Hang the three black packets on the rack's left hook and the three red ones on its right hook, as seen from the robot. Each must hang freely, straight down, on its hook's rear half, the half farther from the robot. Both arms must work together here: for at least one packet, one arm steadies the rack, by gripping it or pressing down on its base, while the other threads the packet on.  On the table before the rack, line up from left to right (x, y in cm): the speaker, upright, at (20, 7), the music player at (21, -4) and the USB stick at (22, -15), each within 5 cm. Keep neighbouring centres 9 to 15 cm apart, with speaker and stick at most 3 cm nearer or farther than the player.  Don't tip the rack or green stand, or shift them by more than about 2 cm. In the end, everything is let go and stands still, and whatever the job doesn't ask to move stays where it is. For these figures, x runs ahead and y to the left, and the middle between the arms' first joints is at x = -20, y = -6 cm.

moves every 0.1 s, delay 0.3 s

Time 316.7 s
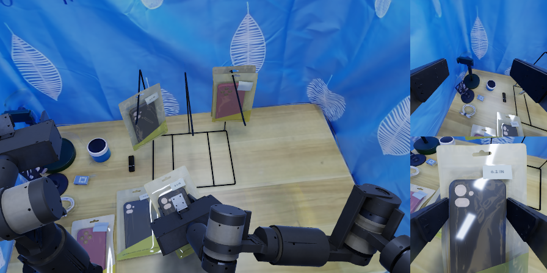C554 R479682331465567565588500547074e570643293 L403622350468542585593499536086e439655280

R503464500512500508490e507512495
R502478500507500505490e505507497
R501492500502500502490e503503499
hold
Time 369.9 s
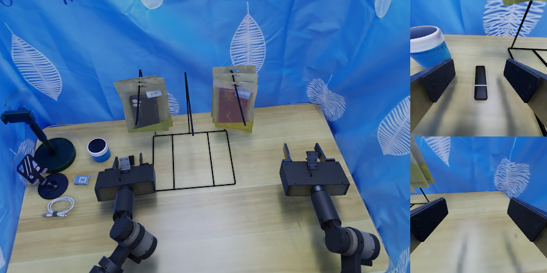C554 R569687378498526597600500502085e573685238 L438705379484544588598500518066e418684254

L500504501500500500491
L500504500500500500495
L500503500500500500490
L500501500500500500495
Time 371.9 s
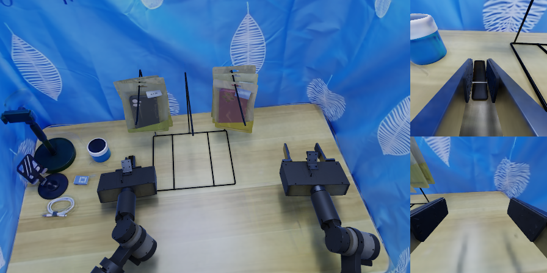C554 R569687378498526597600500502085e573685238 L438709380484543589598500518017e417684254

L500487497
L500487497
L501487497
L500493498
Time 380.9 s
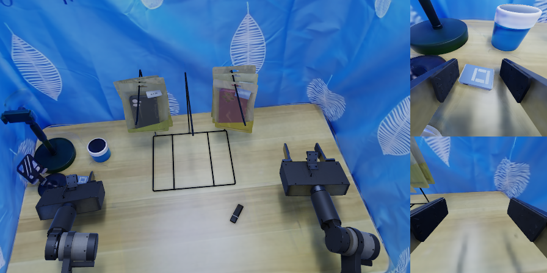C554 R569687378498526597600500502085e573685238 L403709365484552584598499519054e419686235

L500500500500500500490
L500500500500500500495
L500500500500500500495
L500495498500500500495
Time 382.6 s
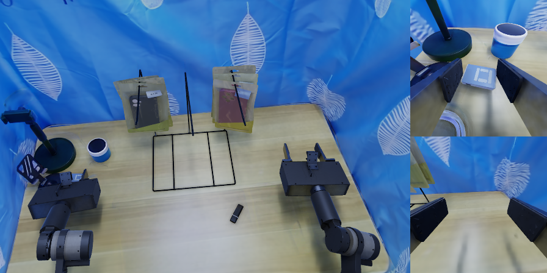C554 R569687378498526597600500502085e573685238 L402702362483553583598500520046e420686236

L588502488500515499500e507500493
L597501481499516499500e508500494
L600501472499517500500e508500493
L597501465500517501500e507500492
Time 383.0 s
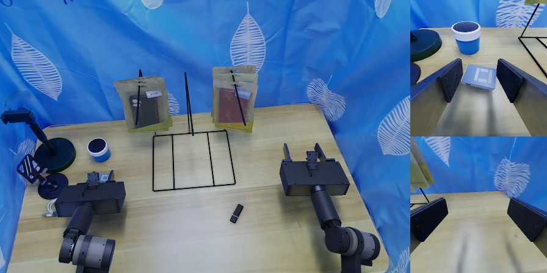C554 R569687378498526597600500502085e573685238 L427701361496553585600499505046e422686235

L589501460501516501500e505500493
L578500460501514501500e504500494
L563500463501512501500e504500496
L546499470501510500500e502500496
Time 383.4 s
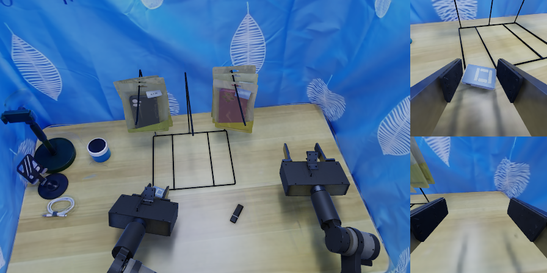C554 R569687378498526597600500502085e573685238 L469703349517554583598499481046e425686232

L526500481501506500500e501500497
L509500493e500500499
hold
hold
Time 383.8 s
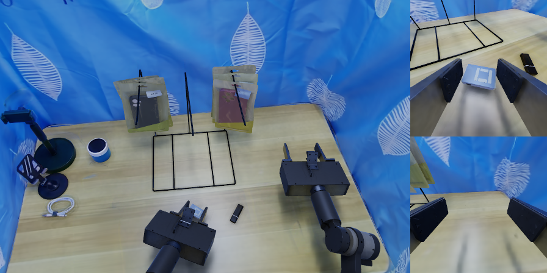C554 R569687378498526597600500502085e573685238 L493702336530553580594500465046e426686230

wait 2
L500506500
L500511500
L500512500
L500511500
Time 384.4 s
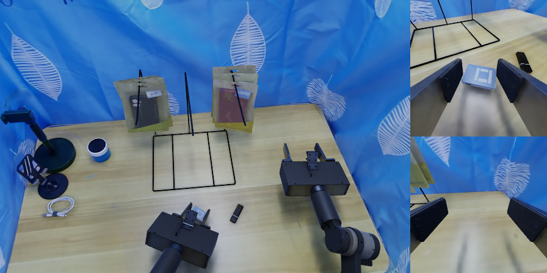C554 R569687378498526597600500502085e573685238 L495703335530552580593500464046e426686230

L500510500
L500506500
L500504500
L500505500
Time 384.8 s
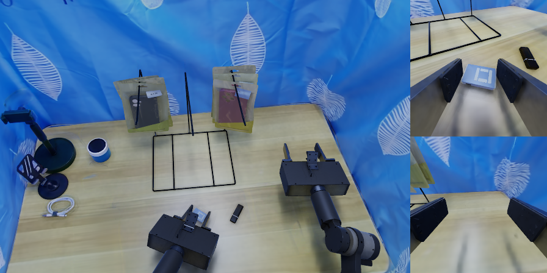C554 R569687378498526597600500502085e573685238 L495707335530552580593500464046e425687229

L499503500500500500540
L500501500500500500540
L500500500500500500520
hold
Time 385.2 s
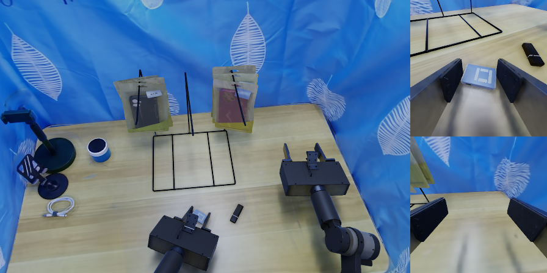C554 R569687378498526597600500502085e573685238 L495709335530552580593500464056e425687229

hold
hold
L500494500
L500488499
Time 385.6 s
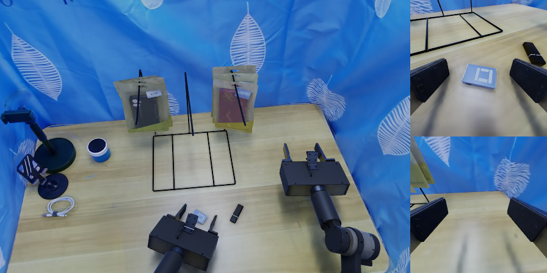C554 R569687378498526597600500502085e573685238 L495709335530552580593500464086e425687229

L500486500
L500486500
L500487500
L501493500
L500498500
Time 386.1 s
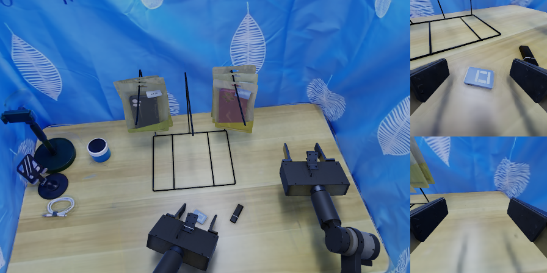C554 R569687378498526597600500502085e573685238 L495706334530553579593500464086e425687229

hold
hold
hold
hold
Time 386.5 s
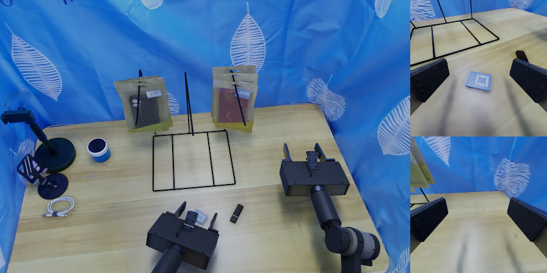C554 R569687378498526597600500502085e573685238 L495703334530553579593500464086e427686230

L494499508500497500500e502499503
L476496527502491501500e505498509
L452491550504483501500e508496516
L432487565505477501500e511494523
L417484569506473501500e514491528
L408483565506471501500e515488531
L407484556504471501500e515486533
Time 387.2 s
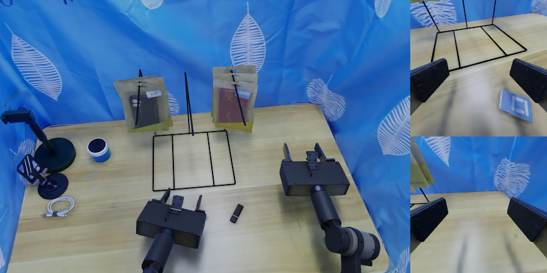C554 R569687378498526597600500502085e573685238 L480701349514550585598502482086e429685235

L414487545503473500500e514484533
L426491534503477499500e512483530
L440496524502481499500e510484526
L456499517500486499500e509485522
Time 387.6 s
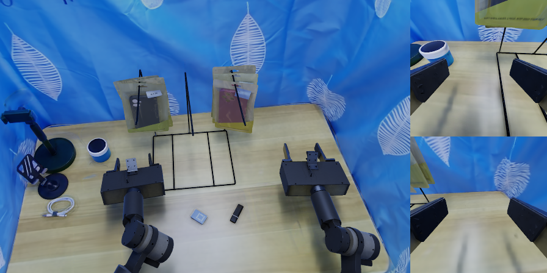C554 R569687378498526597600500502085e573685238 L440695374476544587597503525086e434680247

L471500512500490499500e506488517
L485500507500494499500e504492510
L495500503e502497504
hold
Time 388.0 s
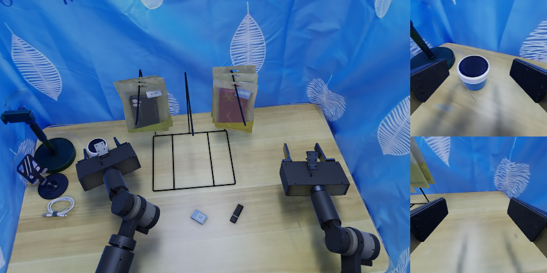C554 R569687378498526597600500502085e573685238 L417694383455543578587501549086e438674257

hold
hold
hold
L498504503
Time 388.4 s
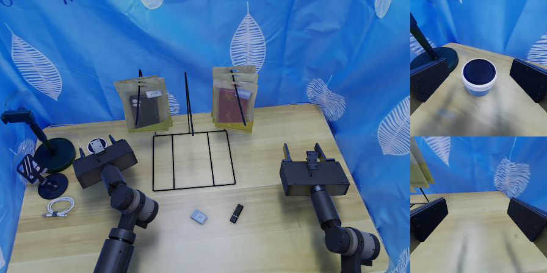C554 R569687378498526597600500502085e573685238 L414694384453544577585500552086e439672260

L496508507
L495510509
L494509509e484504510
L495507507e483505509
L496509504
L498512503
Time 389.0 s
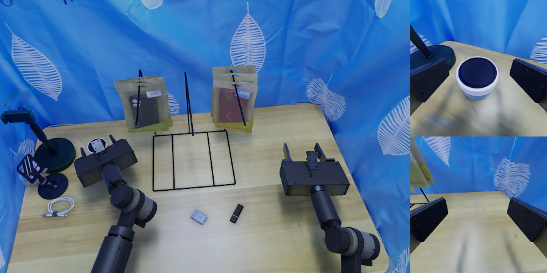C554 R569687378498526597600500502085e573685238 L413697387453544577585500552086e437672262

L499512502
L499507501
L500504500e491504502
L500504500e490504502
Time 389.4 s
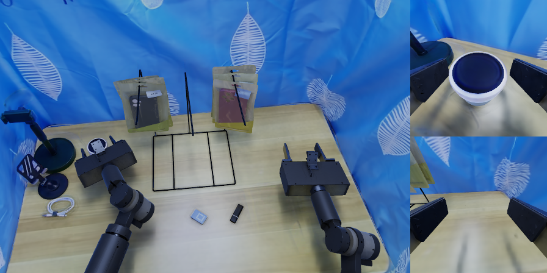C554 R569687378498526597600500502085e573685238 L412702389453544577585500552086e432673264

L499503500500500500495
L499500500500500500495
L500500500500500500490
L500500500500500500490
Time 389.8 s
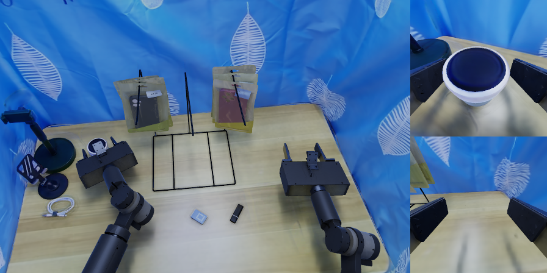C554 R569687378498526597600500502085e573685238 L412703389453544577586500552085e430674265

L499500500500500500490
L500500500500500500490
L500500500500500500490
L500500500500500500490
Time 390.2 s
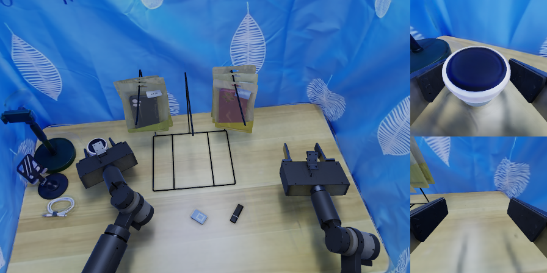C554 R569687378498526597600500502085e573685238 L412703389453544577586500552072e430674265

L500500500500500500490
L500500500500500500490
L500500500500500500495
L500500500500500500495
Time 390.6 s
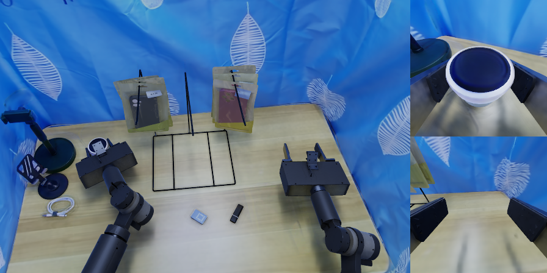C554 R569687378498526597600500502085e573685238 L412703389453544577585500552062e429674265

L501494499500500500495
L501489498500500500505
L501486497
L502486497
